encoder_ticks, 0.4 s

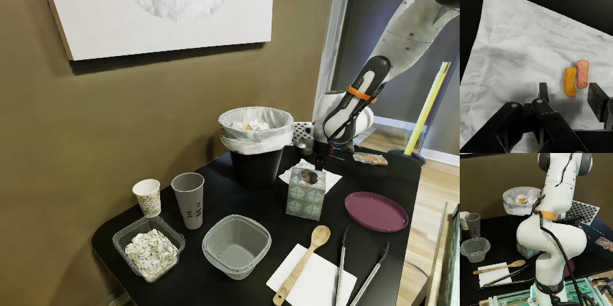R joints -31 37 7 -126 -18 163 -29, 501 -198 32, 2 -1 -100, -35 94 -2, 41. Camera 207 601 566, 62 -62 -47, -72 -70 -3
1696,2467,2128,617,1843,3902,1713,41

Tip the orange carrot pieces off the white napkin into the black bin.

1676,2428,2150,596,1860,3867,1700,42
